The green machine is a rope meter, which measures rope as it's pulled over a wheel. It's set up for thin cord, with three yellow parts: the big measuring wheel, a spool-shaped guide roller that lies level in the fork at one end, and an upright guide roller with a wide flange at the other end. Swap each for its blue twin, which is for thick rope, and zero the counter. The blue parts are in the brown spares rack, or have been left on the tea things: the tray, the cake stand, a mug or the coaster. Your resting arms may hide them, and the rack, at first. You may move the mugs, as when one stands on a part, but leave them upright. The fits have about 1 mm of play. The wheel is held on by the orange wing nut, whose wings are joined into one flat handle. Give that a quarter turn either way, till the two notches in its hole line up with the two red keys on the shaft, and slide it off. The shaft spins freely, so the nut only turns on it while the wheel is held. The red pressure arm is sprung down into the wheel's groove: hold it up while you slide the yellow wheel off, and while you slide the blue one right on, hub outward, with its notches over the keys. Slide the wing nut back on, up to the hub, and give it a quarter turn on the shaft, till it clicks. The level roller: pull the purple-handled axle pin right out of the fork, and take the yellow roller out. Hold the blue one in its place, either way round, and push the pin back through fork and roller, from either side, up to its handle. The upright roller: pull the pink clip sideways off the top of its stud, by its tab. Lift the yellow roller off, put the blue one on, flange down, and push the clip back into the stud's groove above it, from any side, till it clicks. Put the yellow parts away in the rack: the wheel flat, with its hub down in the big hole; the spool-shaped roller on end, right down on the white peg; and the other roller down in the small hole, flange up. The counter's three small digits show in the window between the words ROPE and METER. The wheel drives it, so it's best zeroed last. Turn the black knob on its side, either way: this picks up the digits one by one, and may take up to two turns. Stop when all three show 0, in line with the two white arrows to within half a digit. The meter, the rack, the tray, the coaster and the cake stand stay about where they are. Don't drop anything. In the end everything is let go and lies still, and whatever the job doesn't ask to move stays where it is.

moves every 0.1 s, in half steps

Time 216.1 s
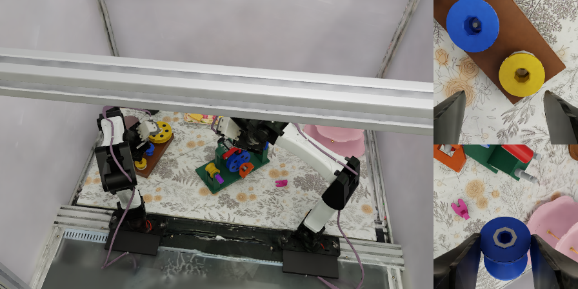C552 R527752450484582556524449582040 L422793471543585532545510412061

R451510476491448470490 L513476532523458457500
R451512476491448470490 L513476532526458457500
R451514476491448470490 L510474535526458457500
R449518477492448471490 L508476536526458457500
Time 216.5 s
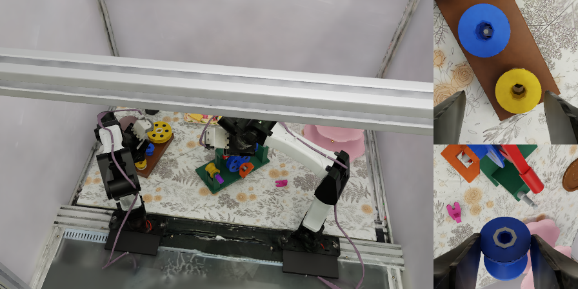C552 R517753447481586548497450587040 L423794472547575546565506424061

R449522477492448471490 L508476539526460457500
R449524477492446471490 L505488538525466463500
R449524477492446471490 L504498537524472468500
R449528477493446473490 L501492533521482478500
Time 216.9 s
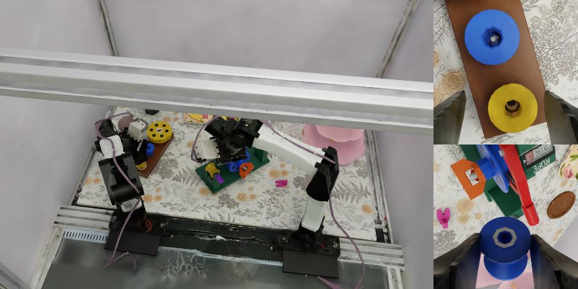C552 R508757444480589541471455584040 L424798473548566557578497437061

R448530475492444474490 L500480532520490486500
R448534475492444474490 L497466531521496492500
R447534476493444476490 L498468526518498495500
R447540476494444475490 L499472520517500496500
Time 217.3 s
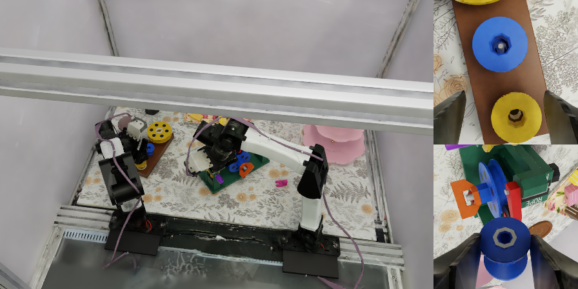C552 R499762441480592533446462575040 L424798475548563561580497440061

R448542475494444475490 L500474517515500494500
R444544476494442477490 L500478514512502496500
R442544477494442477490 L501486509508502497500
R442548477495442479490 L502494503
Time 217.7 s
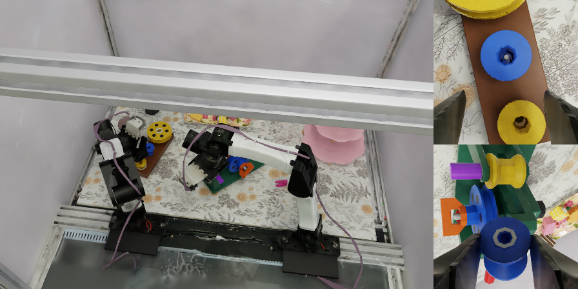C552 R491769438483595526425470560040 L424795477549559564580498440061

R439550477495442479490
R439554477493442480490
R438554478495442482490
R438558478495442482490
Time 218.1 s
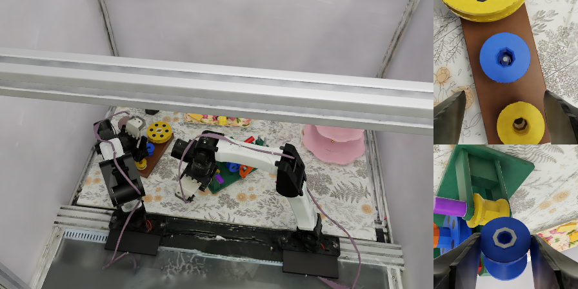C552 R482778436486597519410479539040 L425795477550558564580498440061

R438560475495440482490
R438566475493440483490
R438570475493440483490
R459552480494456487490
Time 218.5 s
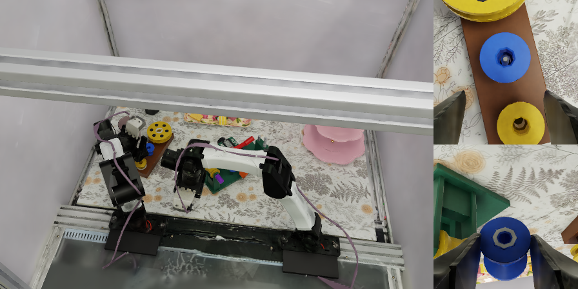C552 R473788433490599514402488516040 L424795477550558564580498440061

R461554479494458487490
R463552479495460489490
R463552479495460489490
R473558482496468491490
